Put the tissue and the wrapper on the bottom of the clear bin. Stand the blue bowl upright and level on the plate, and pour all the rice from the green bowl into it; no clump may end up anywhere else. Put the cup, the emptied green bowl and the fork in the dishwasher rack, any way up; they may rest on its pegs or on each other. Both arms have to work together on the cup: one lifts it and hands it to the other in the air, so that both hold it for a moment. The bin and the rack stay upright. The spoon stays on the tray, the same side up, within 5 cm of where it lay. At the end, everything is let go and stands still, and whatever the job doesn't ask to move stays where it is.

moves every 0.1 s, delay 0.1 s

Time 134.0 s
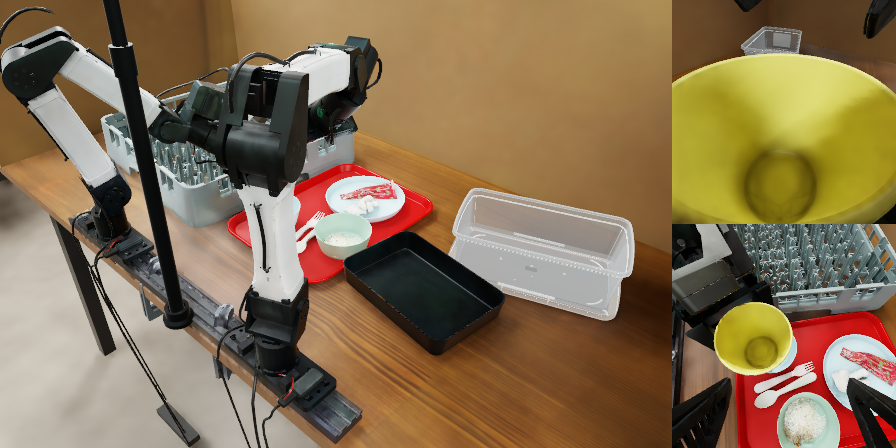C535 R485619488459572556585507553089 L472634493591533474474495404065

R510531511486522508500 L495486527501492510500
R510531514486524508495 L494487535501489513500
R509531513486525508500 L497483540502488513500
R510523515488526508495 L497485542503488513500
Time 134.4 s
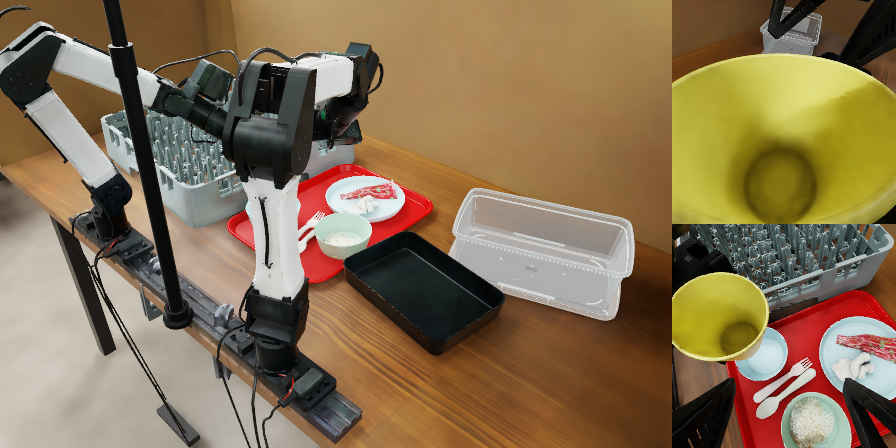C535 R488624495466574558593516533082 L469631502585549481486486402065

R512518517490527508500 L497491543502487515500
R513515519491527507495 L496497543501487517500
R514511522492527507500 L496498543501487517500
R514511522492527506495 L496499544501487517500
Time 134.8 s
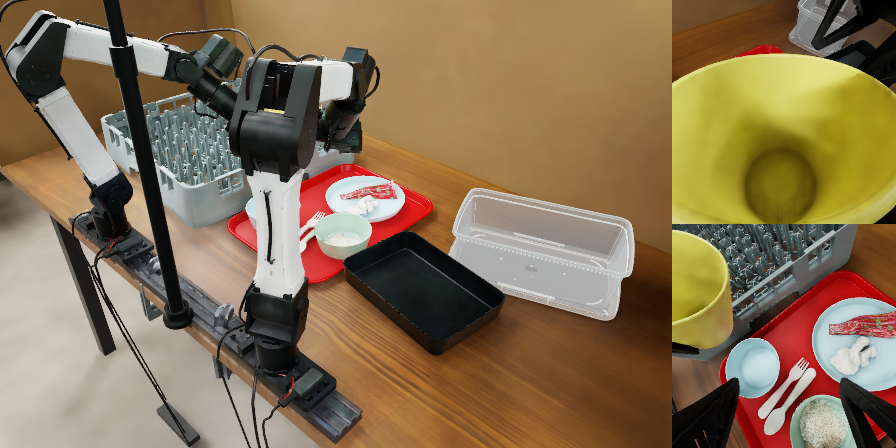C535 R491629499473577558596525511077 L468629513577563489501482402065

R514512521493527506500 L495500544501487518500
R513514520492527506495 L494501544501486518500
R514516519492528506500 L493501545501486518500
R514515520492528506494 L492502545500485518500
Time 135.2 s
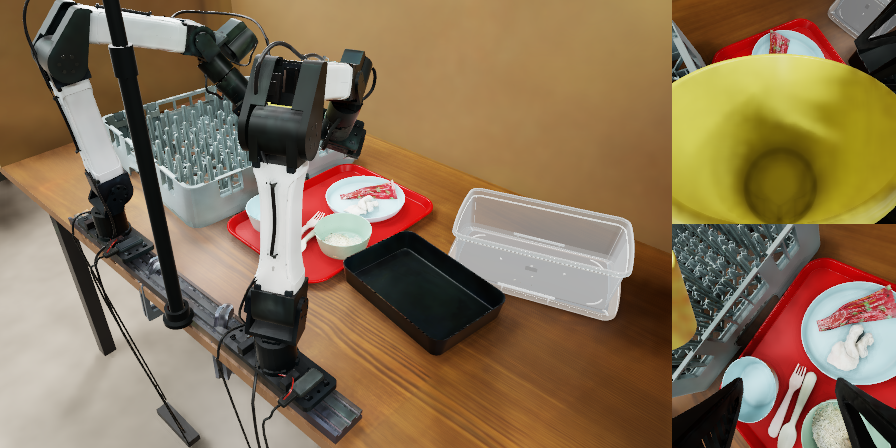C535 R495634506483581556593533481071 L466629527560580498520482404065

R514515520492528505500 L493503546499484518500
R514514520493528505495 L492505546499484519500
R514515518492528505500 L492506546499483519500
R514515517492528505495 L491508546500483519500
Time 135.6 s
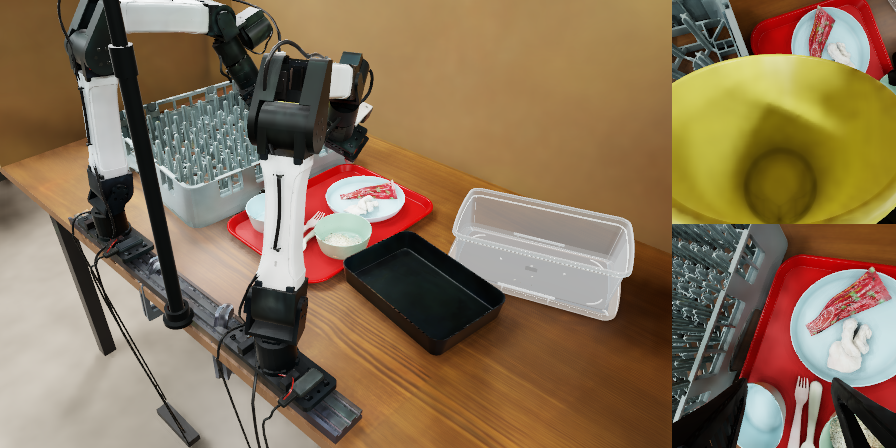C535 R498638512490584553583536459065 L465630538543590502536485408065

R514515518492527505500 L490509547500483519500
R514515518492527505495 L489515544499483520500
R513515518492527504500 L489521542498483521500
R513514518492527504495 L491533529496485521500
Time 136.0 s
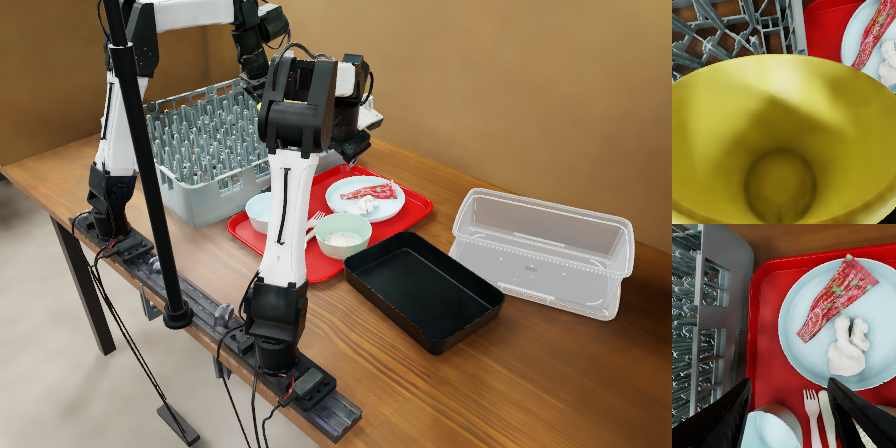C535 R502644518496588547567537436059 L463632551522597504552491415065

R513513518493527503500 L492540518495488519500
R510509513496520501500 L493531509496492514500
R510510512495520501500 L494525504497494510500
R510512513494522502500 L496521502497496508500
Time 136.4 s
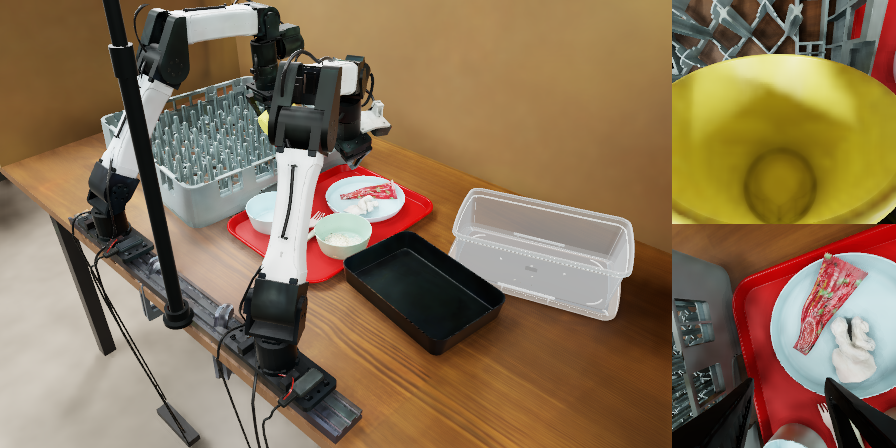C535 R506648523501592540548534420056 L461643557504600499562497422065

R510516516494524503495 L497519501498497506500
R509519512493523502495 L497518501498498505500
R507516508495519501500 L497514500499499503500
R505512506497516500500 L496511499499499503500
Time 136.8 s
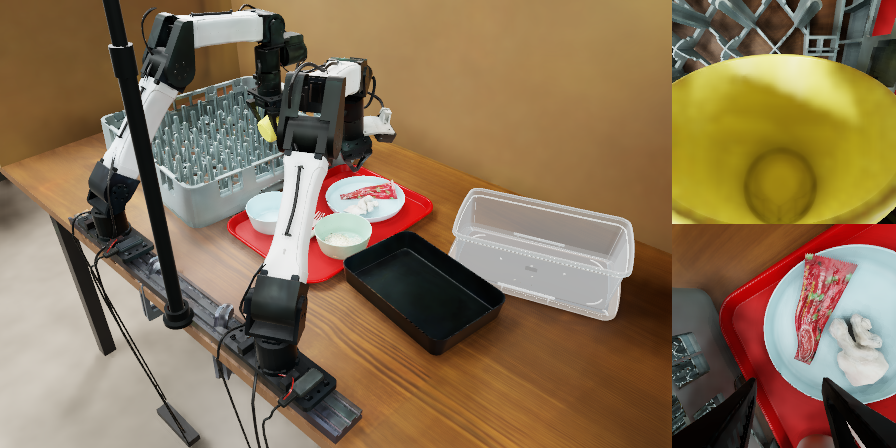C535 R509652527504595532529530409052 L461647557500600497564498423065

R503510502497513499500 L496511498499499503500
R502510501497511499500 L495511498498499503500
R500513500496510499500 L495511498498499503500
R500513500496509499500 L496510497498500503500
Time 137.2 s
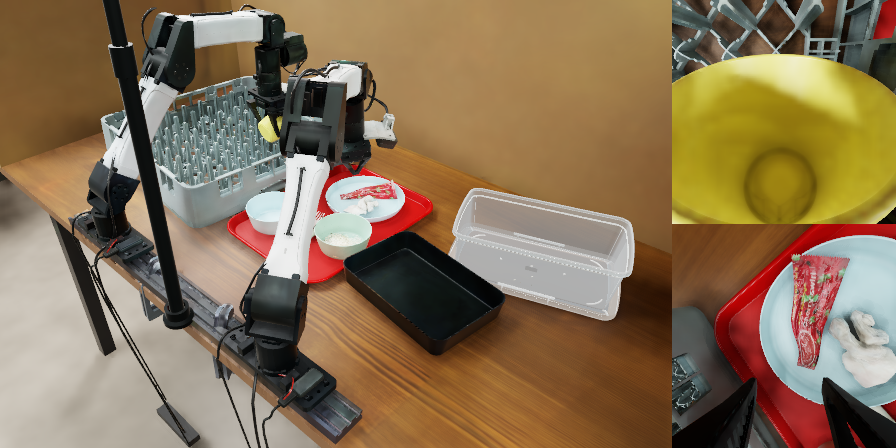C535 R509655528505595529515528405052 L461647558500600498564498424065

R501513500496509499500 L496510497498500503500
R501510500497507498500 L496509498499500503500
R501507500498505497500 L497507499499500502522
R501504500498502497500 L498505500499500501522
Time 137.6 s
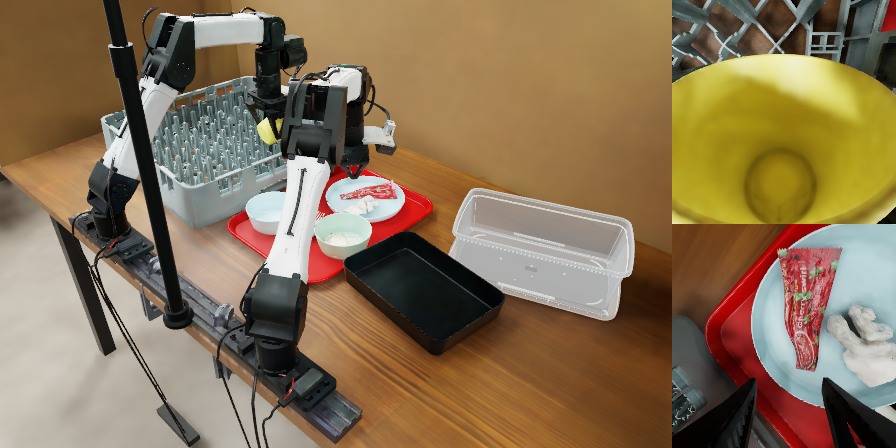C535 R509658528505596527509527404052 L460648557498600497564498424069

R501504500498501497500 L499503500500500501511
R501504500498501497500 L500502499
R501505499498501497500
R500505499498501497500
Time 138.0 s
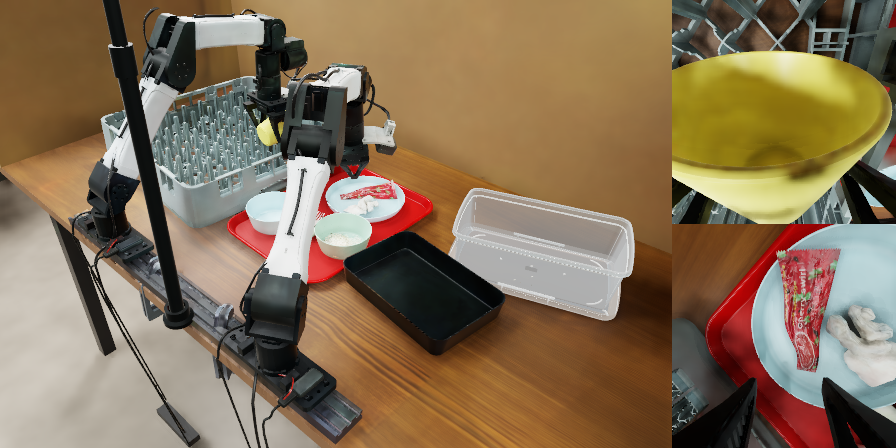C535 R510658528506596527508526404052 L460649557497600497565499424085

R500503499
R501502499
hold
hold
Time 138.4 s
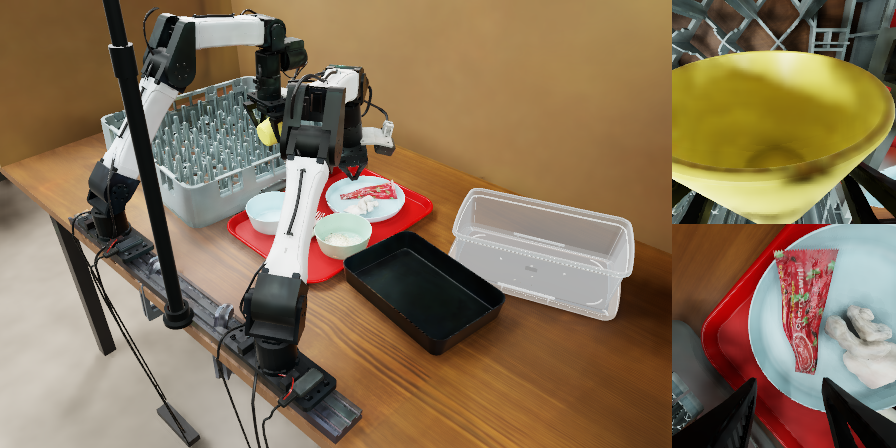C535 R509659528509596525508525403052 L460649557497600497565499424085

hold
hold
R499508500498499501500 L502485502501500498500
R497515501497497501500 L503470503503500496500
R497514501497497501500 L505469505504500495500
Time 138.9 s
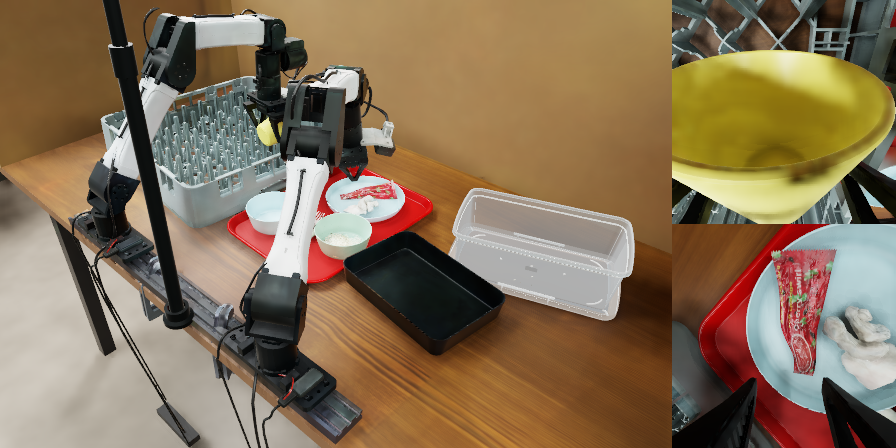C535 R509661528508597524508523403052 L459648557497600496565499424085

R496517500496497501495 L500462501506500494500
R496517500497497501495 L494459495505500494500
R496515501497497501500 L492455493506500493500
R496518499497497501500 L490455491507500491500
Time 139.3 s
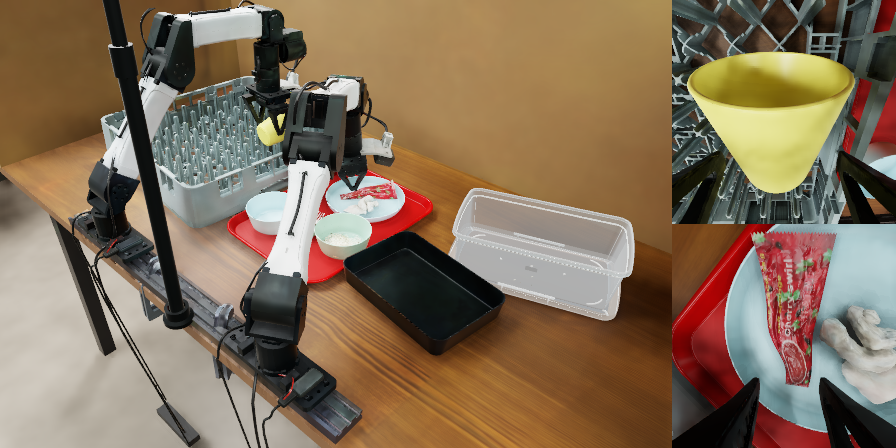C535 R509667527507598518508518402047 L459642557500600499565500424085

R496519499497497501500 L489463490507501492500
R496517499497497501500 L489470491505501493500
R496515499498497501500 L492476494504501494500
R497509500 L492478495504500493500
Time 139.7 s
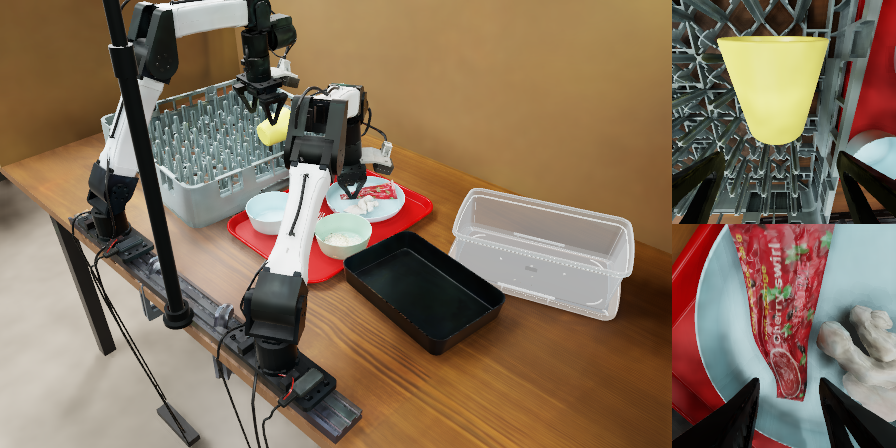C535 R509673526506599514508513401047 L456636554503600503565500424085

R497502502 L492478496505500493500
R497501501 L491476495505501493500
R497501501 L492475496505501493500
R497501501 L492476496505501493500
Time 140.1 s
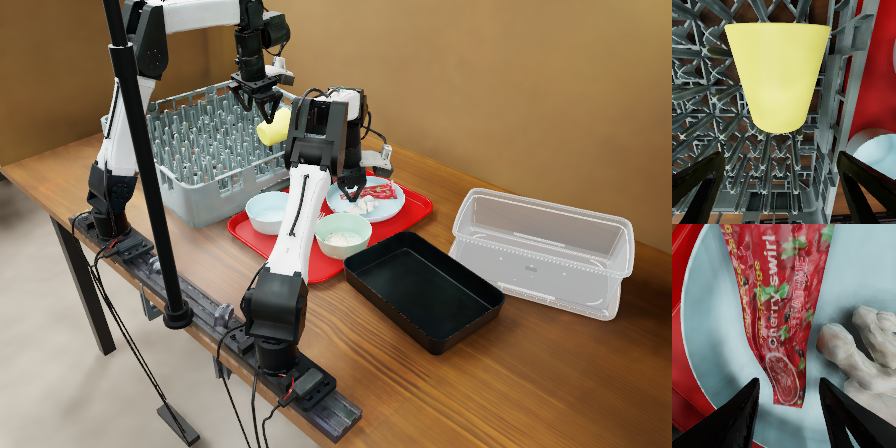C535 R509673526506599514508514401047 L454634553506600505565500424085

R497501501 L493477496505501493500
R497501500 L494478496504501493500
R497501499 L496480497504502494500
R498501499 L498482498503502495500
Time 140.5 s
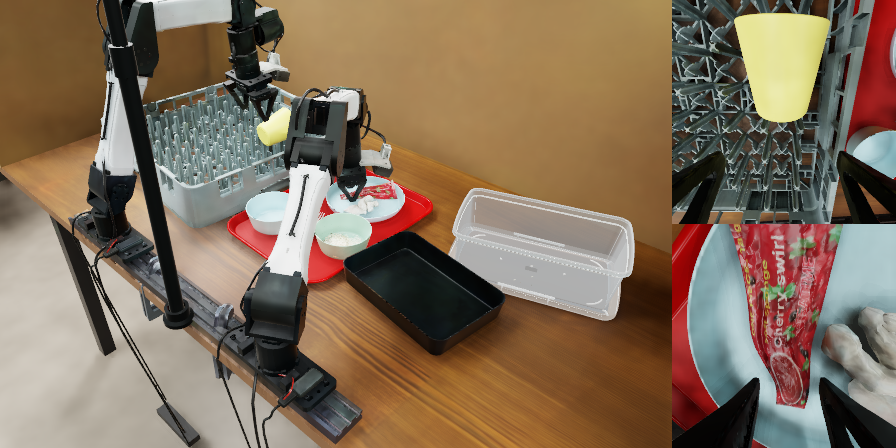C535 R508673526506599515510514401047 L452632552508599508566501425085

R498501499 L498484498502502495500
L499484498502502495500
R499500499500500500495 L499483498502502495500
R499500499500500500495 L500485498502501496500
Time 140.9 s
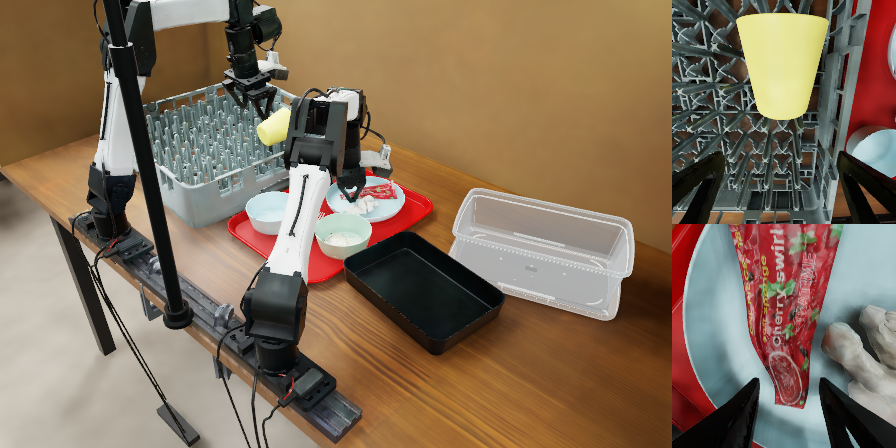C535 R508674526506599515510514402046 L452631552510599509565500424085

R499500500500501500492 L500491499
R499500500500501500492 L500496500
R499499500500501500492
R500499500500501500492
